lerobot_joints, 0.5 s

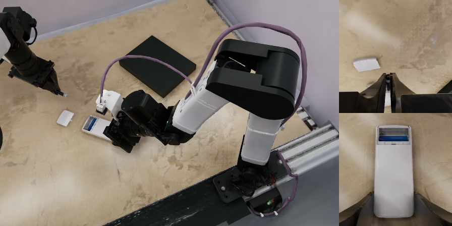R joints 50 96 28 36 2 -1, 263 -32 20, 59 59 -55, 72 -69 1, 54. L joints -22 142 136 -76 1 -61, 445 93 76, 9 -4 -99, 63 -77 9, 9. Camera -133 -23 731, 48 -20 -86, -41 -91 -1
{"right_j1.pos": 50.2, "right_j2.pos": 96.4, "right_j3.pos": 28.4, "right_j4.pos": 35.7, "right_j5.pos": 2.1, "right_j6.pos": -1.3, "right_grip.pos": 57, "left_j1.pos": -21.8, "left_j2.pos": 142.2, "left_j3.pos": 135.9, "left_j4.pos": -76.2, "left_j5.pos": 0.8, "left_j6.pos": -61.2, "left_grip.pos": 10}

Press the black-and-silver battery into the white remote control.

{"right_j1.pos": 50.2, "right_j2.pos": 96.4, "right_j3.pos": 28.4, "right_j4.pos": 35.7, "right_j5.pos": 2.1, "right_j6.pos": -1.3, "right_grip.pos": 13, "left_j1.pos": -30.0, "left_j2.pos": 127.4, "left_j3.pos": 111.8, "left_j4.pos": -58.2, "left_j5.pos": -0.4, "left_j6.pos": -28.7, "left_grip.pos": 0}
